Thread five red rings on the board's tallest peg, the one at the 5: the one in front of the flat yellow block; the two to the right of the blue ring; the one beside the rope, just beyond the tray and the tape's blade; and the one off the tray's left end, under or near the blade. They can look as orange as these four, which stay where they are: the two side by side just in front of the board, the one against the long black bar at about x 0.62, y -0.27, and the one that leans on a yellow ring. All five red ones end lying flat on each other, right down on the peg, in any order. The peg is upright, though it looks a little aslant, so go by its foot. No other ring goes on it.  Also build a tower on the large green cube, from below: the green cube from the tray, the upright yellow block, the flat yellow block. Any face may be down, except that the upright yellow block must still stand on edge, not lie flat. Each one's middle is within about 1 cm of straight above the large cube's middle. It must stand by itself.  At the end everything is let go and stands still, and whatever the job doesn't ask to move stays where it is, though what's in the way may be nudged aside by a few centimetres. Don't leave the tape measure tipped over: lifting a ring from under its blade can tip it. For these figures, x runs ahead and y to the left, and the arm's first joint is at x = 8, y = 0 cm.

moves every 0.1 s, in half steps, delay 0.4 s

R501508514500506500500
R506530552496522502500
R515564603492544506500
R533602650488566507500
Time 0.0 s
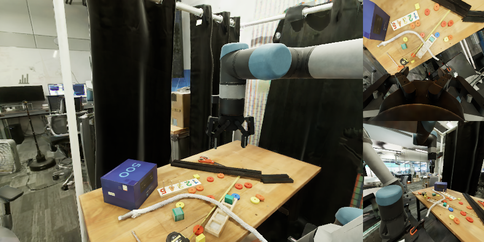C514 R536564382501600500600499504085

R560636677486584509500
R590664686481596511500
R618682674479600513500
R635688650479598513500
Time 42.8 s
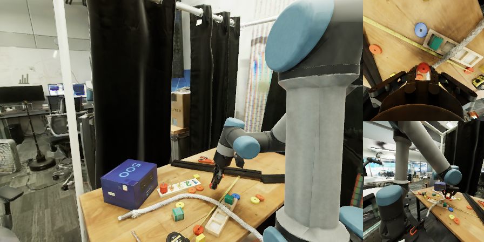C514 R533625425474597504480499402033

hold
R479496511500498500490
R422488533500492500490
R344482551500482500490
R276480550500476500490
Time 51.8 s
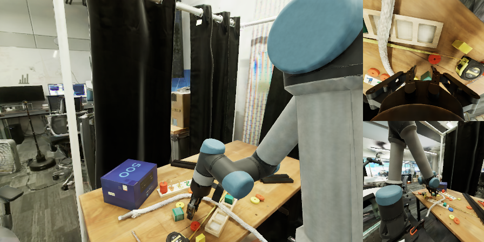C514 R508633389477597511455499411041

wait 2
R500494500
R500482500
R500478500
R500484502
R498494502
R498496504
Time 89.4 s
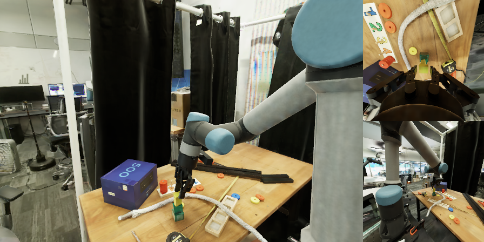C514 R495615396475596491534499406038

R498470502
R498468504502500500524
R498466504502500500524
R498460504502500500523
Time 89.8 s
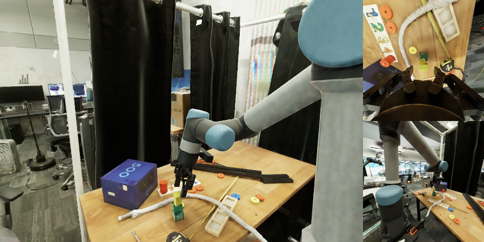C514 R495611396476596490534499406061

R498460502500500502511
R498468502
R498478504
R498488504
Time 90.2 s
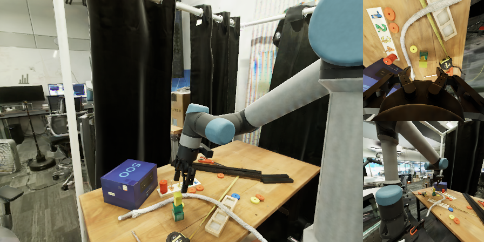C514 R495606396476597490534498406084

R498492504
R498492504
R498492504
R498494502
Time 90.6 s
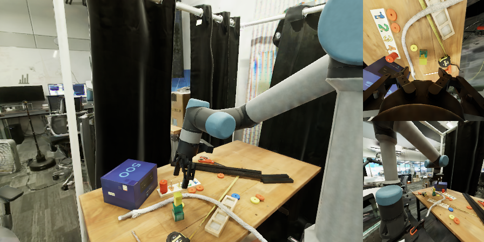C514 R495603396476596489534498406085

hold
hold
hold
hold
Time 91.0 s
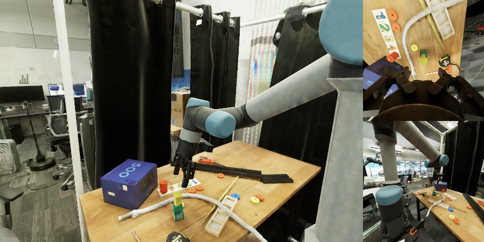C514 R495602396475596490534499406085

hold
hold
hold
hold
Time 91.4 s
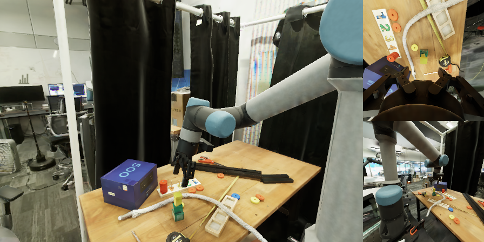C514 R495602396475596490534499406085

hold
hold
hold
hold
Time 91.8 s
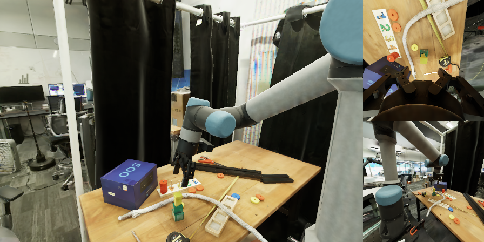C514 R495602396475596490534499406085

hold
hold
hold
hold
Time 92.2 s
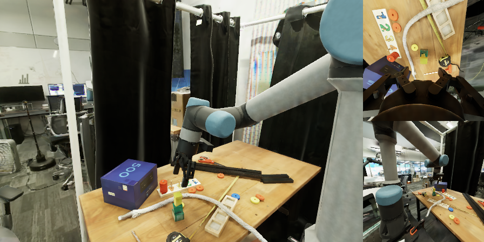C514 R495602396475596490534499406085

done
